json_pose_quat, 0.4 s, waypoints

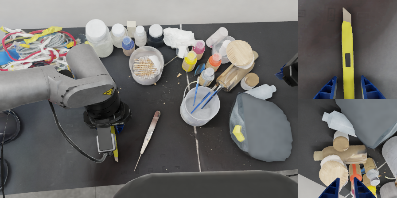R 362 -303 205, 11 14 -98, -67 74 3, 17. L 262 115 12, -31 -4 -95, -14 99 0, 29. Camera 141 14 885, 23 -1 -97, -3 -100 0
{"right": {"position": [0.362, -0.303, 0.205], "rotation": [0.078, -0.354, 0.931, 0.044], "gripper": 0.017}, "left": {"position": [0.262, 0.115, 0.012], "rotation": [0.159, 0.068, -0.985, 0.010], "gripper": 0.029}}

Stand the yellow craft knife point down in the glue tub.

{"right": {"position": [0.361, -0.302, 0.205]}, "left": {"rotation": [0.153, 0.064, -0.986, 0.014], "gripper": 0.024}}
